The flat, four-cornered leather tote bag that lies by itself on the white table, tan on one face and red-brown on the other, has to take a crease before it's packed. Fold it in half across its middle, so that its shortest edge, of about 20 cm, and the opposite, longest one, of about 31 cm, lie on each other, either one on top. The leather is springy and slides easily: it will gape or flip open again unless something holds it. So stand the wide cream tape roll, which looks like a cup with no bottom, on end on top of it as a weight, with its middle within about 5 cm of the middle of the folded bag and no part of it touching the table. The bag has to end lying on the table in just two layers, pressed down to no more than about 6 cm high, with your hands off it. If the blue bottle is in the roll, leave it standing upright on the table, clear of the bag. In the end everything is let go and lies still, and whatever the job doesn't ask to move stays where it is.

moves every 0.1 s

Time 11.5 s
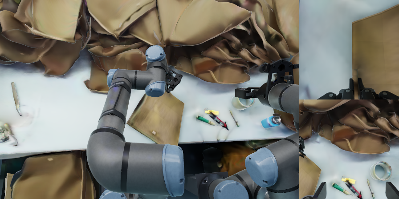C572 R599676317498590544600498508088 L534759345524596488443505418009

L494476493503500498491
L494476493503500498491
L493475493502499498491
L494476493502499498491
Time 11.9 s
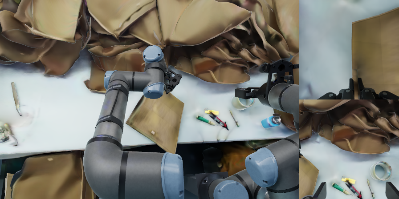C572 R599676317498590544600498508088 L533754343526596491443507418009

L493477491
L492478489502500498491
L491479488503500498491
L490479487503500498491
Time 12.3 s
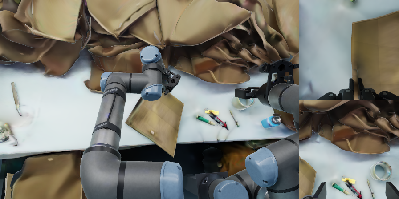C572 R599676317498590544600498508088 L531749341527596492443510418009

L490480487503500498491
L489480487
L489480487502500498491
L490480487
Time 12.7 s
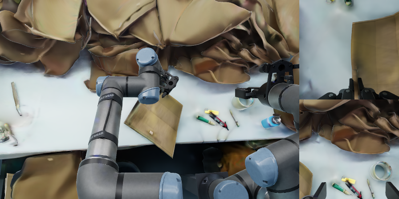C572 R599676317498590544600498508088 L529744338529596494443512419009

L489482485502500498491
L488484484503499499491
L488486483503499498491
L487488482503499498491
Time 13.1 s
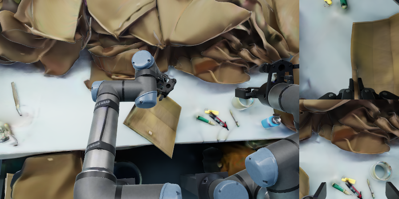C572 R599676317498590544600498508088 L526740334530595496443514419009

L487488482503500498491
L487489482
L486489482
L487489482502500499491
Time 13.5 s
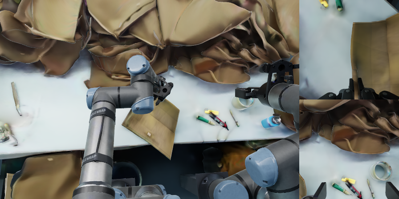C572 R599676317498590544600498508088 L523738330531595498443517419009

L486491482502500498491
L486493481503499498491
L486495481503499498491
L486497480503499498491
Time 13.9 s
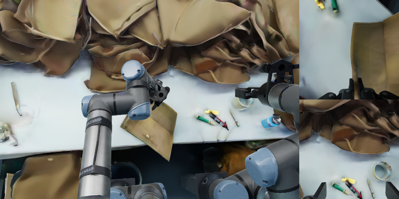C572 R599676317498590544600498508088 L520736325532595500444519419009

L486498480503500498491
L486498480
L485498480
L486499480502500498491
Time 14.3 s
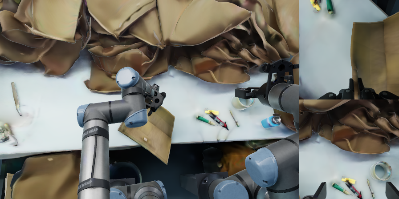C572 R599676317498590544600498508088 L517736320534594502444521420009

L486501480
L486503481502499498491
L486505481503499498491
L486506481503499498491
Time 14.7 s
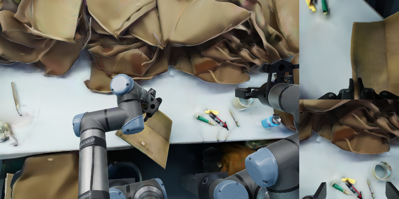C572 R599676317498590544600498508088 L513737316535594503445523420009

L486506481503500498491
L486506481503500499491
L486506481
L487507481502500499491
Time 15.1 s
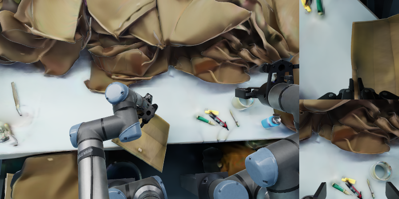C572 R599676317498590544600498508088 L510738311536593505445526421009

L487508482502500498491
L488510482502500498491
L488512483502500498491
L488513483503500498491
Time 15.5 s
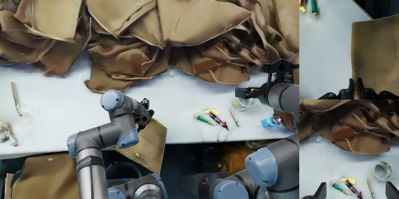C572 R599676317498590544600498508088 L507741307537593507445528421009

L488513484503499498491
L488513484503499498491
L488513484503499498491
L489513484
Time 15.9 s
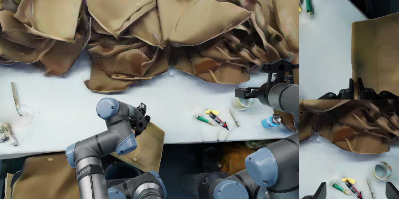C572 R599676317498590544600498508088 L504744303539592509446530422009

L490515485
L491516487502500498491
L491518488
L491519488503500498491
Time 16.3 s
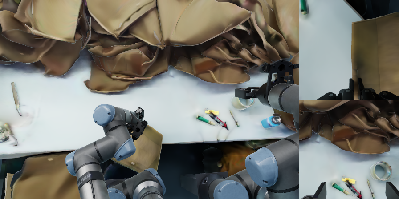C572 R599676317498590544600498508088 L502748299540591510446532422009

L491519488503500498491
L491519488503500498491
L492519489503500498491
L492518489503500499491
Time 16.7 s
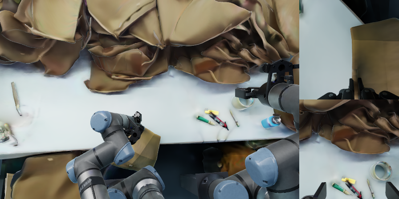C572 R599676317498590544600498508088 L500753296541590512446535423009

L494514492
L495514494
L496514496502499499491
L497514497
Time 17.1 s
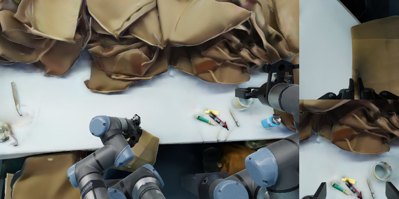C572 R599676317498590544600498508088 L499757294542590514447536424009

L497514497
L498514497
L498513498501500499491
L498512498
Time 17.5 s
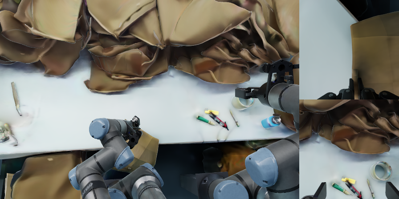C572 R599676317498590544600498508088 L498760294542589514447537424009

L498511498
L498510499501500499491
L499509499
L499508499
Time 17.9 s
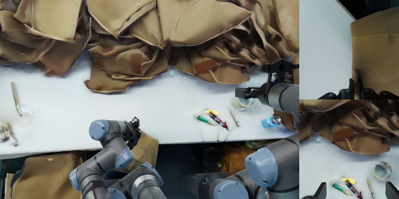C572 R599676317498590544600498508088 L498763293543589515447538424009

L499507499501500499491
L499506499
L499505499
L499505500
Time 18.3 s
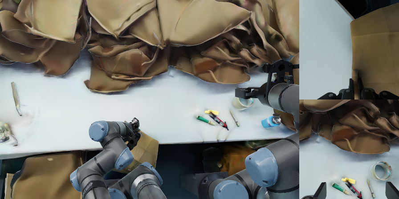C572 R599676317498590544600498508088 L498764293543589515447539424009

L499504500
L499504500501499499491
L499504500
L499504500
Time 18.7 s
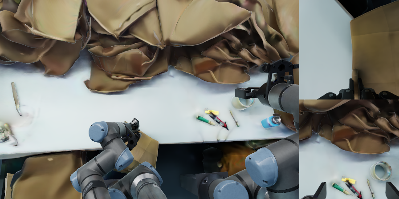C572 R599676317498590544600498508088 L498765293544589516448539424009

L499503500
L499503500
L499503500
L499504500
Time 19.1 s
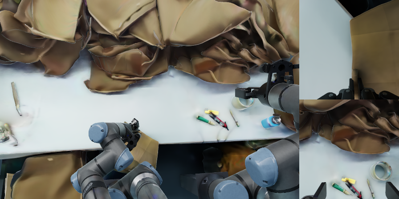C572 R599676317498590544600498508088 L498766292544588516448540424009

L499504499
L499504499
L499502500
hold
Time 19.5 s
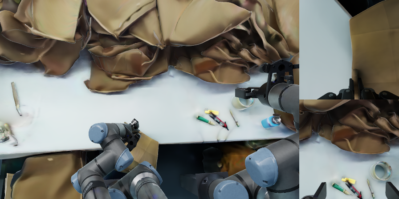C572 R599676317498590544600498508088 L498767292544588516448540424009

hold
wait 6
L503497505
L506495509
L508493514499500501491
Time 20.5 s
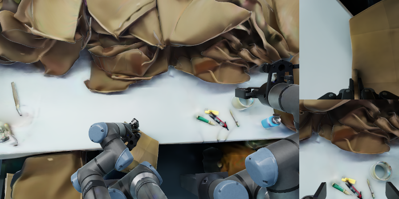C572 R599676317498590544600498508088 L498767293544588517448540424009

L510491516
L511490518498501502491
L511490519
L511490519498501502491
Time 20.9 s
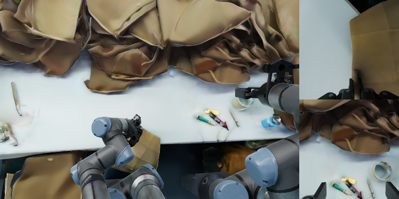C572 R599676317498590544600498508088 L500765297543589515448538424009

L512490519
L509492515
L509492515498500502491
L509492515
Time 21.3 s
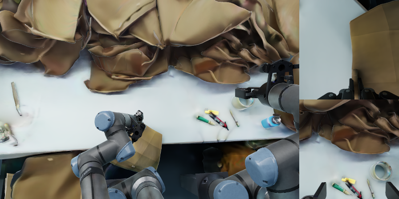C572 R599676317498590544600498508088 L503762301542590514447537424009

L510491516
L511491518498500502491
L511490518
L511490519498500502491
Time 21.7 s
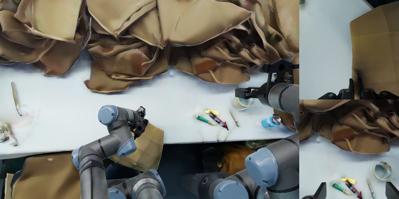C572 R599676317498590544600498508088 L505760306541590513447535423009

L512490519497500502491
L512490519497500502491
L509492515
L509492514
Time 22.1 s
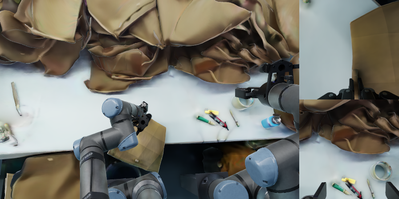C572 R599676317498590544600498508088 L507758310540591511446533422009

L509492515
L510491516498500501491
L511491518
L511490518498500502491
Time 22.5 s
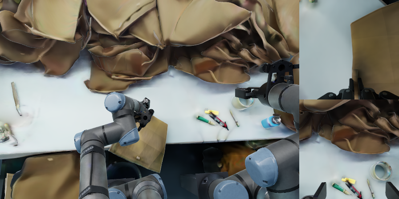C572 R599676317498590544600498508088 L510756314539592510446531422009

L512490519498500502491
L512490519497500502491
L512490519497500502491
L509492514
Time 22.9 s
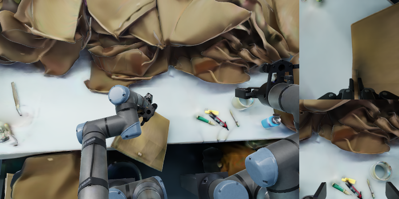C572 R599676317498590544600498508088 L512753319538592508446529421009

L509492514
L509492514498500502491
L510491516
L511491517
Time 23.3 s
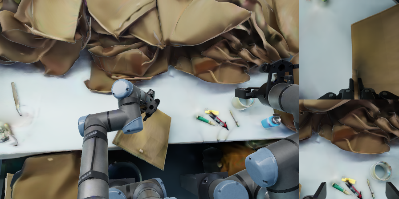C572 R599676317498590544600498508088 L514751322536593507446527421009

L511490518498500502491
L512490519
L512490519497500502491
L512490519497501502491
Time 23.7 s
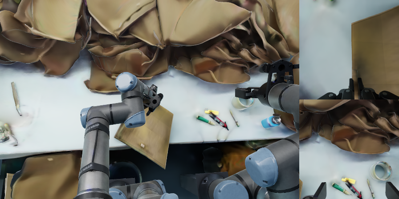C572 R599676317498590544600498508088 L517749327535593506445525420009

L509493514
L509493514
L509492514498500501491
L510491516
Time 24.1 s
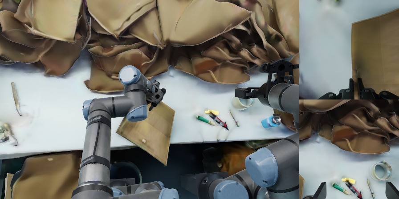C572 R599676317498590544600498508088 L519747330534594504445523420009

L511491517498500502491
L511490518
L512490519498500502491
L512490519498500502491
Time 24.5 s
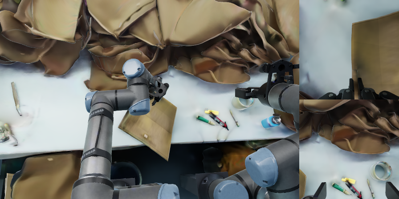C572 R599676317498590544600498508088 L522744335533594503444522420009

L512490519497500502491
L509493514
L508493513
L508494512
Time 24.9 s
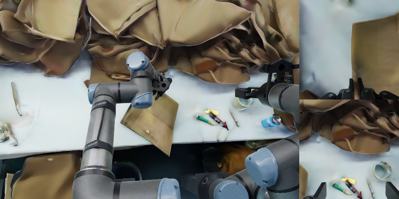C572 R599676317498590544600498508088 L524742339532595501444519419009

L508494512498500501491
L508494512
L508494512
L507494511499500501491
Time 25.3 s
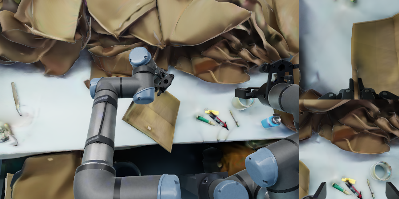C572 R599676317498590544600498508088 L526741342532595500444518419009

L506495510
L506495509499500501491
L505496508
L505496507
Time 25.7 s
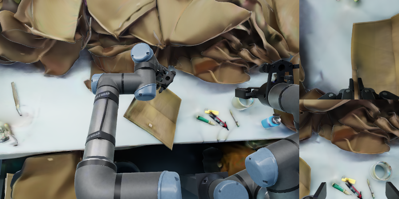C572 R599676317498590544600498508088 L527739344531595499444518419009

L504497506499501501491
L504497505
L504498504
L503498504
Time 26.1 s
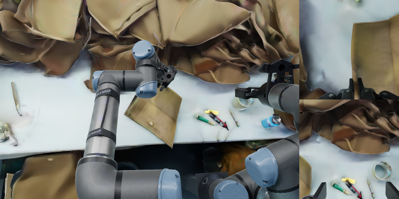C572 R599676317498590544600498508088 L528739346530595499444517419009

L503498504499500501491
L503498503
L503499503
L503499503
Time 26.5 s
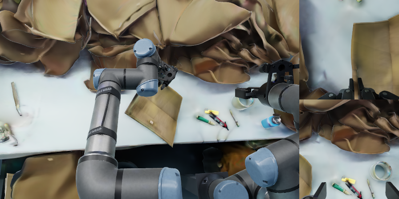C572 R599676317498590544600498508088 L528738347530595498444516419009

L503499503
L502499503
L502499503
L502499503
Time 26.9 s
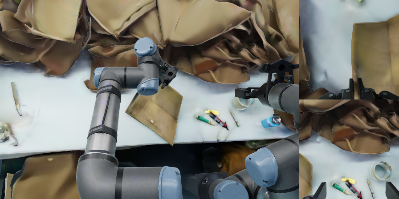C572 R599676317498590544600498508088 L529738347530595498444516419009

L502499503
L503499503499500501491
L503498502
L502499502
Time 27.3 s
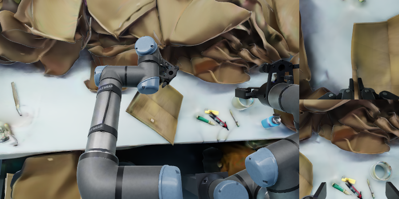C572 R599676317498590544600498508088 L529737348530596498444515419009

hold
hold
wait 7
R493506502500498500500
R475523508499494500500
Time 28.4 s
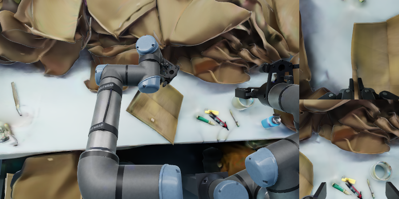C572 R599676317498590544600498508088 L530737348529596497444515419009

R447548513497487500500
R415579514495479500500
R424571510495481500500
R403593501494475499500
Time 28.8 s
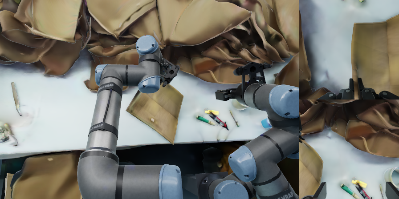C572 R583690320492591541598499521088 L530737348529596497444515419009

R427571497495481499500
R408594482494475498500
R430573483496481499500
R415596464494474498500
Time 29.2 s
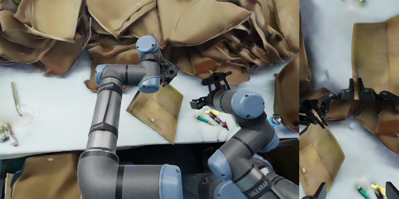C572 R564710318486593535592499539088 L530737348529596497444515419009

R436575469496480498500
R427595450494474497500
R428607432494470496500
R444588441495475497500
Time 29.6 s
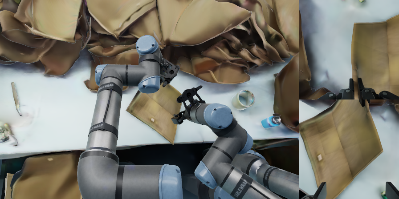C572 R546732307482594528582499557088 L530737348529596497444515419009

R451593429494473496500
R464588426495474496500
R474581428495475496500
R483565440496480497500
